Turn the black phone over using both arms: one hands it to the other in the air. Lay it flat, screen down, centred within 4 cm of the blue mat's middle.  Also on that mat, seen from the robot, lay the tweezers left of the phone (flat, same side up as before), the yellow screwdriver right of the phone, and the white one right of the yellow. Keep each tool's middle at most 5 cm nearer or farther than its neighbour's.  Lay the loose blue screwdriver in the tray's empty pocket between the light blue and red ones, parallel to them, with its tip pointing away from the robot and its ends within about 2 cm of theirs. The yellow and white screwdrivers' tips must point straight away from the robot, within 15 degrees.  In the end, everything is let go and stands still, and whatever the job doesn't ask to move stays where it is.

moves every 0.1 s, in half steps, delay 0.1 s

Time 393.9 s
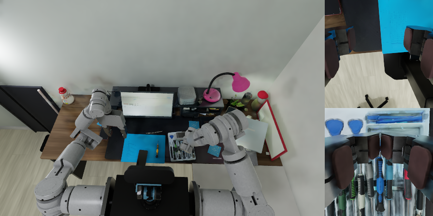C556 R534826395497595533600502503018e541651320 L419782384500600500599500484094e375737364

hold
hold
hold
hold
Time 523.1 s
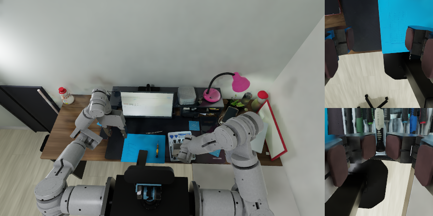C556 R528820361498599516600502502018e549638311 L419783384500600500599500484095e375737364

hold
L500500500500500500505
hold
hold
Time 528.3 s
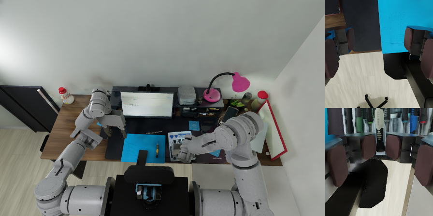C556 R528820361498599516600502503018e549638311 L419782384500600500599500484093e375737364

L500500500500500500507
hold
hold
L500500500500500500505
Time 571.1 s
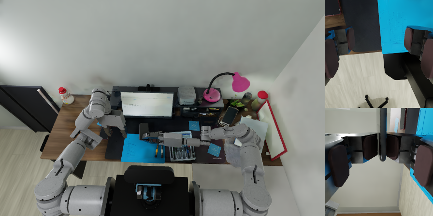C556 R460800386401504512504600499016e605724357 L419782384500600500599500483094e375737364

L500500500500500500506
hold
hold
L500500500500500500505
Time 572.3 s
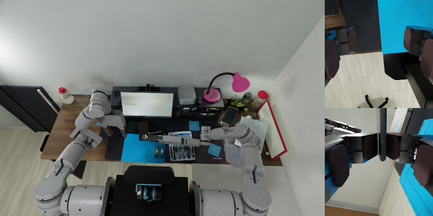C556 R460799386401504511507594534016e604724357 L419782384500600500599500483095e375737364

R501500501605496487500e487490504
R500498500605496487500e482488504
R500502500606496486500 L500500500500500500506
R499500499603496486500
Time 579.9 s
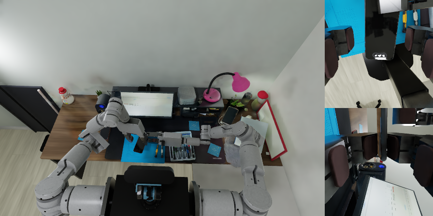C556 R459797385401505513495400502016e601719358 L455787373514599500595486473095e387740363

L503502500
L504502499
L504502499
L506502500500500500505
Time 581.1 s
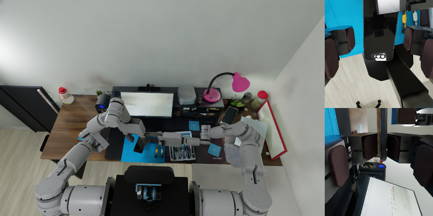C556 R459797385401505513495400502016e601719358 L456788373514599500595486473094e387739363

L500500500500500500505
hold
hold
L500500500500500500505
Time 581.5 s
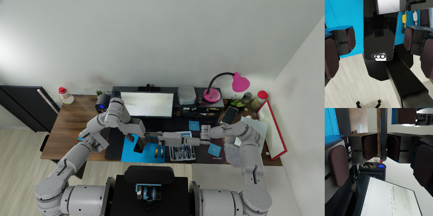C556 R459797385401505513495400502016e601719358 L456788373514599500595486473095e387739363

hold
hold
hold
hold
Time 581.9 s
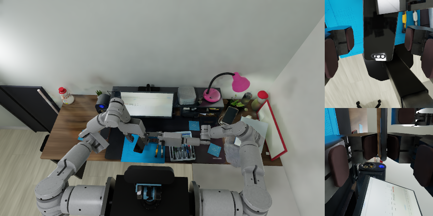C556 R459797385401505513495400502016e601719358 L456788373514599500595486473094e387739363

hold
hold
hold
L500500500500500500505
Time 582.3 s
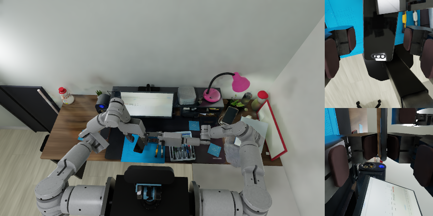C556 R459797385401505513495400502016e601719358 L456788373514599500595486473095e387739363

hold
hold
L500500500500500500506
hold
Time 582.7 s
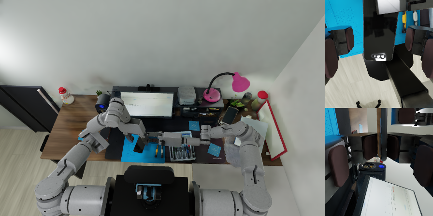C556 R459797385401505513495400502016e601719358 L456788373514599500595486473096e387739363

hold
L500500500500500500507
hold
hold
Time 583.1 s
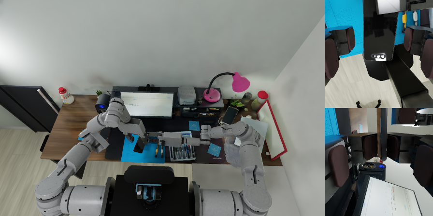C556 R459797385401505513495400502016e601719358 L456788373514599500595486473093e387739363

L500500500500500500505
hold
hold
hold
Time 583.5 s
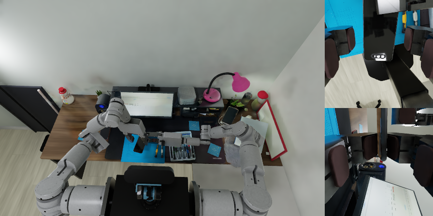C556 R459797385401505513495400502016e601719358 L456788373514599500595486473095e387739363

hold
hold
hold
hold
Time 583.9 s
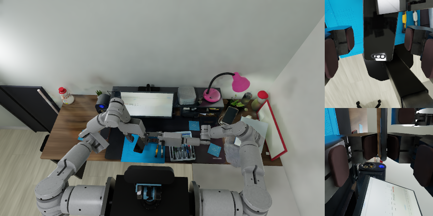C556 R459797385401505513495400502016e601719358 L456788373514599500595486473094e387739363

L500500500500500500505
hold
hold
L500500500500500500505
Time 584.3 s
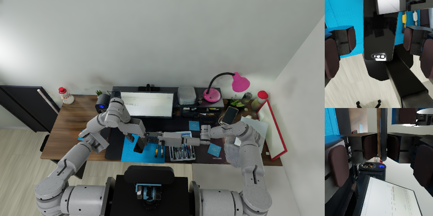C556 R459797385401505513495400502016e601719358 L456788373514599500595486473095e387739363

hold
hold
L500500500500500500507
hold
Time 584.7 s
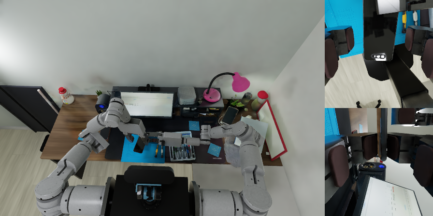C556 R459797385401505513495400502016e601719358 L456788373514599500595486473096e387739363

hold
L500500500500500500506
hold
hold
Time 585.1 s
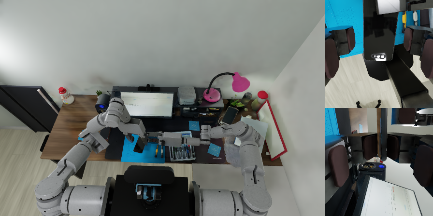C556 R459797385401505513495400502016e601719358 L456788373514599500595486473093e387739363

L500500500500500500505
hold
hold
hold
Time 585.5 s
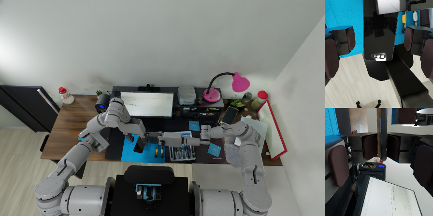C556 R459797385401505513495400502016e601719358 L456788373514599500595486473095e387739363

hold
hold
hold
L501508499500504500500
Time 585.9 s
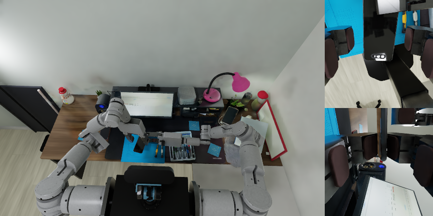C556 R459797385401505513495400502016e601719358 L456788373514599500595486473094e387739363

L503516500500506500505
L503518500500506500500
L501516499500506500500
L501514499500506500505
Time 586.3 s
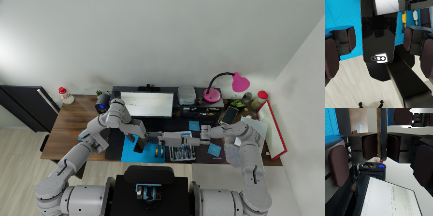C556 R459797385401505513495400502016e601719358 L457790374514599499594486469095e387741363

L501514499
L501514499
L501512499500502500507
L500508500
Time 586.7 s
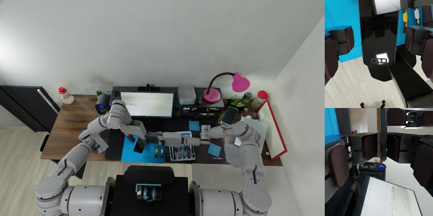C556 R459797385401505513495400502016e601719358 L457793373514599499593486467096e386742362

L500506500
L501508501500500500506
L501508501
L500506500
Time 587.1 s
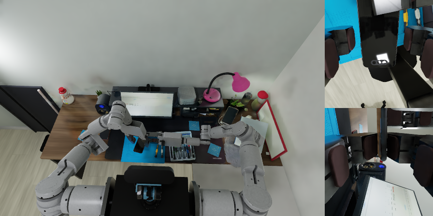C556 R459797385401505513495400502016e601719358 L458795374514599499593486466093e386743362

L501506499500500500506
L501506499
L500506500
hold
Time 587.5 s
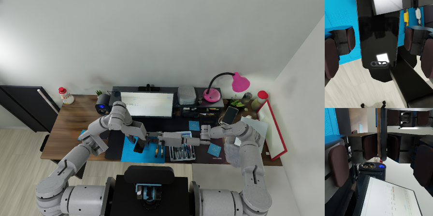C556 R459797385401505513495400502016e601719358 L458796374514599499593486467096e386744362

L500502500
L500504500
L500506500
L501506499
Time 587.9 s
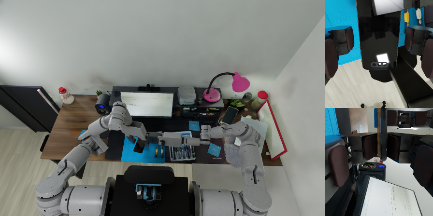C556 R459797385401505513495400502016e601719358 L458797374514599499593486467094e386745361

L501504499
L500504500
L500504500
L500504500500500500505
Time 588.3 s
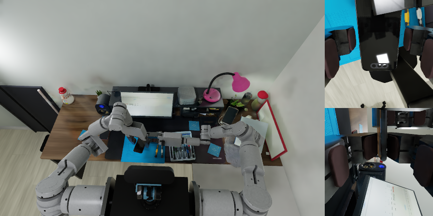C556 R459797385401505513495400502016e601719358 L458798373514599499593486467095e385745361

L500504500
L500502500500500500472
L500500500500500500477
hold
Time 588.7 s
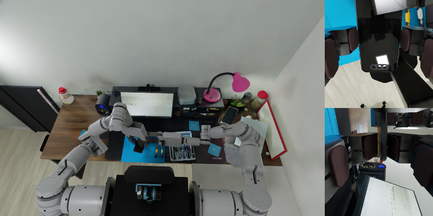C556 R459797385401504513496400502016e601719358 L458799374514599499593486467066e385746361

L501500499500500500509
hold
L500500500500500500505
hold
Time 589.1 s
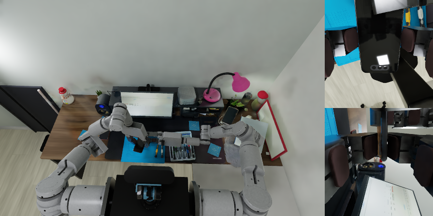C556 R459797385401505513496400502016e601719358 L458799373514599499593487467067e385746361

hold
L500500500500500500507
hold
L500500500500500500505
